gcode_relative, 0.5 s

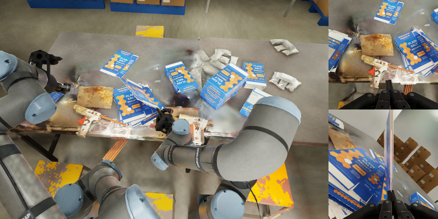R 490 -13 132, 84 50 -21, 51 -59 63, 2. L 371 361 422, 47 0 -88, -2 -100 -1, 1. Camera -113 -49 1037, 56 0 -83, 3 -100 2

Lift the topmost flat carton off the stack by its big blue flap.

T1 G91 G1 X4.5 Y-5.9 Z5.9 A16.2 B10.1 C-3.0 S0.3
T2 G91 G1 X0.0 Y0.0 Z0.0 A0.0 B0.0 C0.0 S0.0
